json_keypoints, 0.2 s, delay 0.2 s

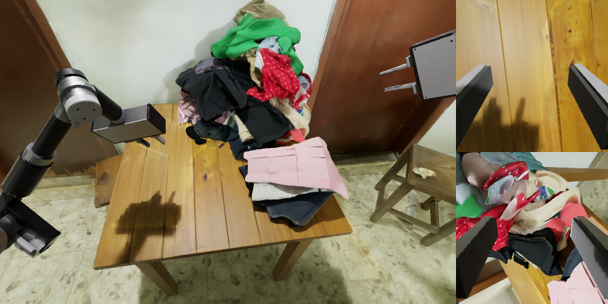R 756 -491 332, 61 45 -65, -50 -41 -76, 44. L 617 225 203, 38 -20 -90, 3 -97 23, 45. Base. Head 0 47. Camera 143 0 672, 68 0 -73, 0 -100 0
{"right": {"points": [682.6, -545.0, 409.3, 772.5, -477.7, 356.3, 740.3, -503.9, 307.3]}, "left": {"points": [571.5, 249.4, 311.4, 618.3, 193.8, 210.6, 616.5, 256.7, 195.8]}, "base": [0.0, 0.0, 0.000], "head": [0.000, 0.819]}

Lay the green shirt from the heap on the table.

{"right": {"points": [708.0, -543.7, 450.5, 825.7, -523.0, 416.4, 793.1, -530.8, 360.9]}, "left": {"points": [581.5, 341.2, 322.8, 627.3, 297.8, 215.8, 626.8, 361.5, 208.9]}, "head": [0.000, 0.817]}
